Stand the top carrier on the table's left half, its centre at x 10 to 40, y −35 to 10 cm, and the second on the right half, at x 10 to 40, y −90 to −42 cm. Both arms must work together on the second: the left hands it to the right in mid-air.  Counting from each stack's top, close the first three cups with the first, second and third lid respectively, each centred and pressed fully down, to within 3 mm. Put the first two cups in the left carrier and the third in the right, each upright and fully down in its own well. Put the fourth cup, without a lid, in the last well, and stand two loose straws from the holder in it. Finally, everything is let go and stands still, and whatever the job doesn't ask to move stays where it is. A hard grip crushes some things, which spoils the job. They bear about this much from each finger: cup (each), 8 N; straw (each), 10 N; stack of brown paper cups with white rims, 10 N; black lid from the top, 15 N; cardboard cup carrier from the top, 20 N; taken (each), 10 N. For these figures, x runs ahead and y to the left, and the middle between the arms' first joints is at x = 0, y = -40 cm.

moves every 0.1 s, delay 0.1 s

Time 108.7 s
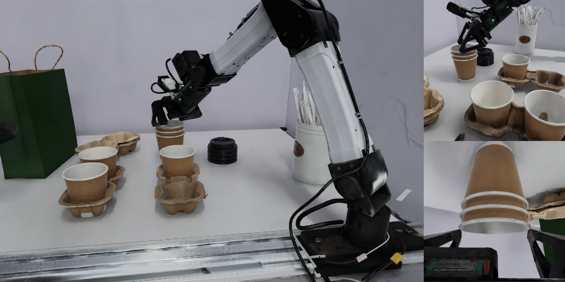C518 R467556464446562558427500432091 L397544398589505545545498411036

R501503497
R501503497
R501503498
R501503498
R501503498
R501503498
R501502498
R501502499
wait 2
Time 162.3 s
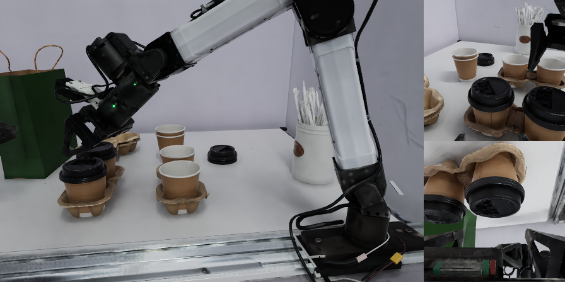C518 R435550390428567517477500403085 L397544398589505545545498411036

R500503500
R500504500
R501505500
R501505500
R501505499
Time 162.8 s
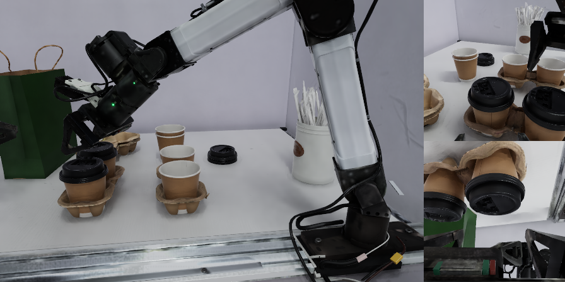C518 R435549390427566518477500403085 L397544398589505545545498411036

R501505499
R506506504500501499507
R511506510500503499507
R521508520499506498505
R531508530499509498500
R534504532499510499500
R536495535500512502500
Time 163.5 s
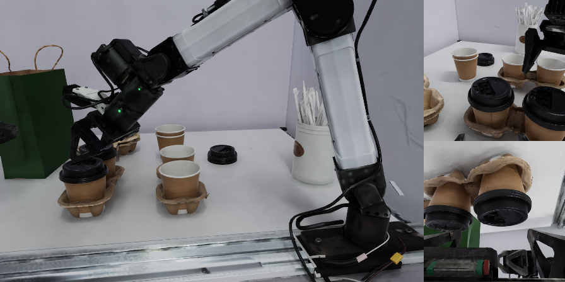C518 R439554394431570519473500404091 L397544398589505545545498411036

R534489533501512504500
R536490534501512503500
R527492525500509503500
R527495526500509503500
R530497529500510502500
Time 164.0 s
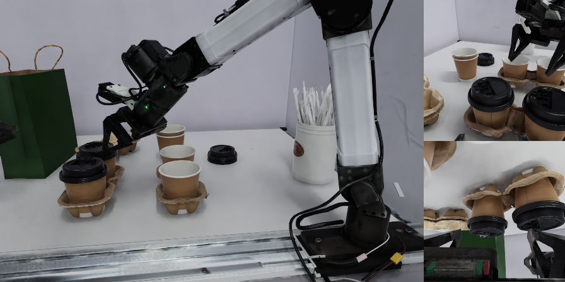C518 R451553406434570528461500408091 L397544398589505545545498411036

R536498533500512502500
R529495526500510502500
R530494526500510503500
R531495527500510502500
R536499530500511502500
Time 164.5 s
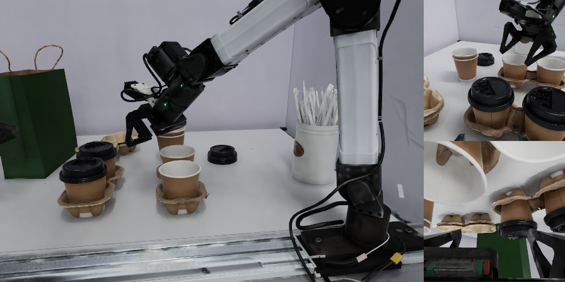C518 R460554416439570536450500414091 L397544398589505545545498411036

R530498525500509502500
R531498525500509502500
R530498525500509502500
R534498528500510502500
R528498522500508502500
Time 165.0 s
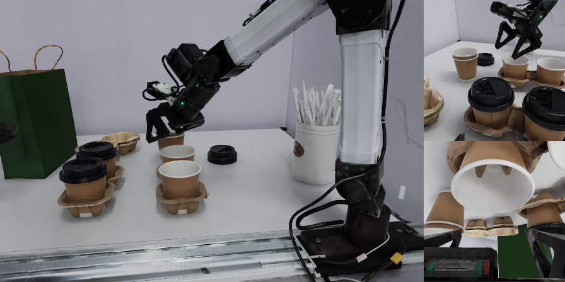C518 R471555427444571543439500421091 L397544398589505545545498411036

R530498524500508502500
R530498523500508502500
R533499526500509502500
R527498520500507502500
R528498521500507502500
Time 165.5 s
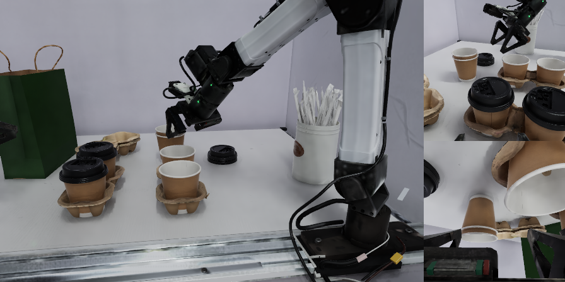C518 R482556439451572550429500430091 L397544398589505545545498411036

R529499522500507501500
R533500526500508501500
R527500520500506501500
R527501521500506501500
R526502522500506501500
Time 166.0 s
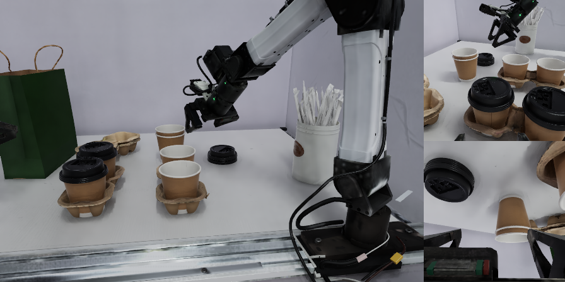C518 R494557449459572556420501440091 L397544398589505545545498411036

R529504527500507500500
R523504522500505500500
R522509525500506500500
R518512525500505501500
R517513526501505501500
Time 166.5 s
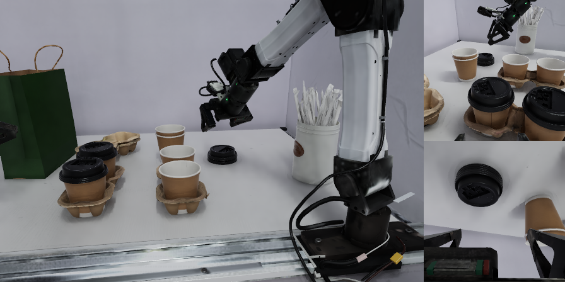C518 R504559457466573559414501449091 L397544398589505545545498411036

R512517522501503501500
R507517516
R500515511503499502500
R497514508502498502500
R498514505502498502500
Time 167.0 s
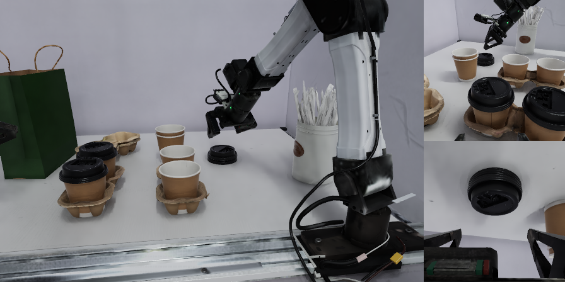C518 R508566464470573561411501454091 L397544398589505545545498411036

R500515503
R501515501
R502516500
R502517498
R502517498
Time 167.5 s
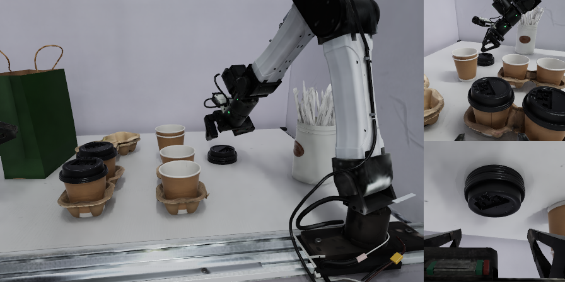C518 R507569467469571563411501454091 L397544398589505545545498411036

R502514496
R502511496
R503509495
R503508495
R503509495
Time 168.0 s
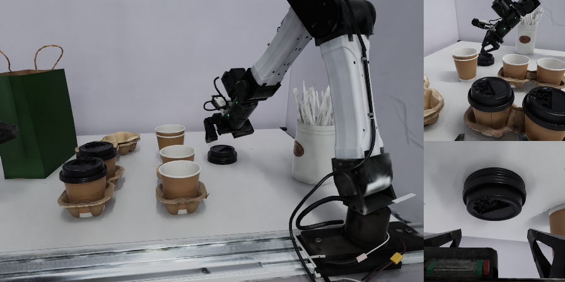C518 R507570467468571563411501454091 L397544398589505545545498411036

R503509495
R503508495
R502504498
hold
hold
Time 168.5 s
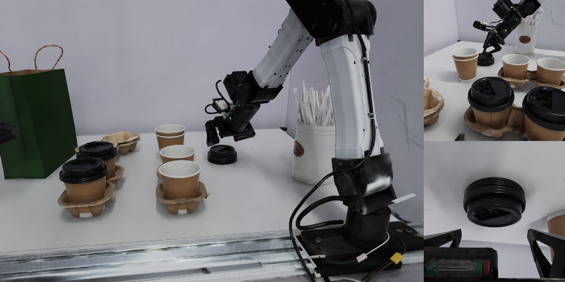C518 R508572466467572561412500452091 L397544398589505545545498411036

hold
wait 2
R500505500
R500509500
R501511500
R501511500
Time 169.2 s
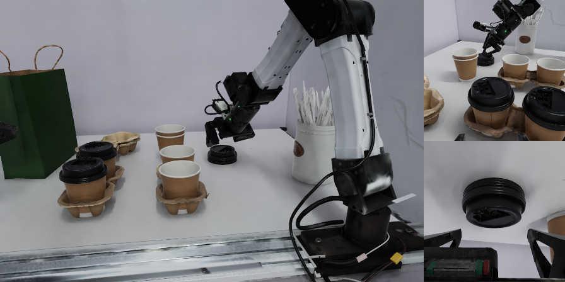C518 R507574466467572561412500452091 L397544398589505545545498411036

R500509500
R500507501
R500508501
R500507501
R500504501
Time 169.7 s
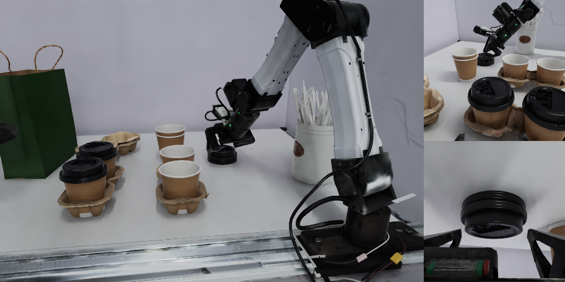C518 R508578466467572561412500452091 L397544398589505545545498411036

hold
hold
hold
hold
hold
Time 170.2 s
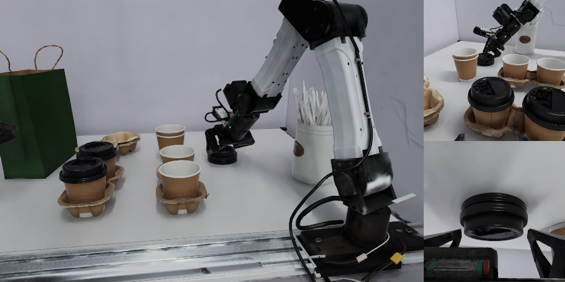C518 R507578466467572561412500452091 L397544398589505545545498411036

R501500500500501500482
R501499500500501500482
R501499500500501500487
hold
hold
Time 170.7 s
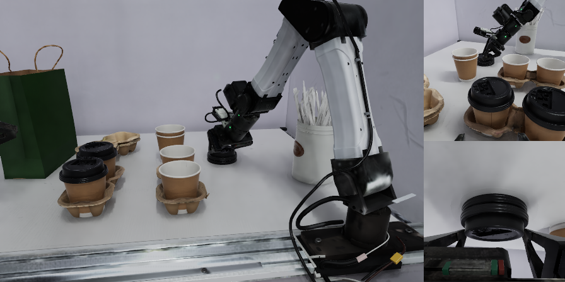C518 R507579466467572561412500452077 L397544398589505545545498411036

hold
R500499500500501500506
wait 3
R500492501501501501500
R499485502503500502500
R499470503505500502500
R498455504506500503500
R498455504506500503500
R498450504505500502500
R497448504503500502500
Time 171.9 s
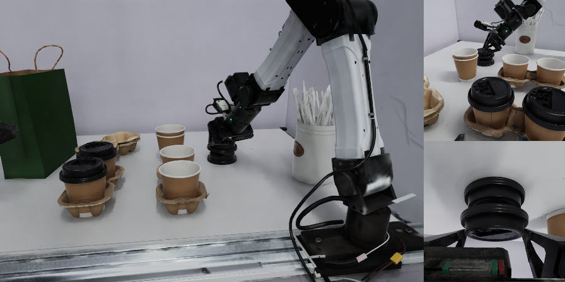C518 R507571466465569564412500452077 L397544398589505545545498411036

R497446503
R493445493502497501500
R488448483501495500500
R489461480500494499500
R481473471499491499500
